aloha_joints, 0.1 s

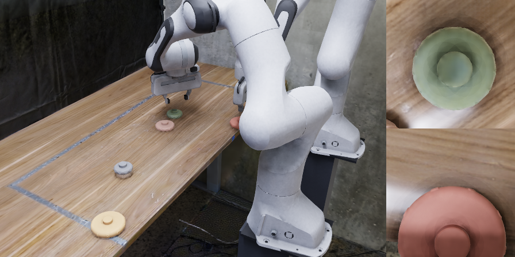R joints 8 -9 0 -174 0 166 45, 296 -211 99, 0 0 -100, 13 -99 0, 76. L joints -23 37 -12 -102 11 137 39, 545 -119 98, -1 1 -100, -56 -83 0, 68. Camera -216 1042 757, 44 -75 -50, -86 -51 0
[-0.401, 0.646, -0.210, -1.777, 0.186, 2.396, 0.672, 0.87, 0.131, -0.149, -0.007, -3.040, -0.003, 2.893, 0.788, 0.97]

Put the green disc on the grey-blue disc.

[-0.424, 0.764, -0.196, -1.653, 0.195, 2.398, 0.669, 0.79, 0.131, -0.149, -0.007, -3.040, -0.003, 2.893, 0.788, 1.00]
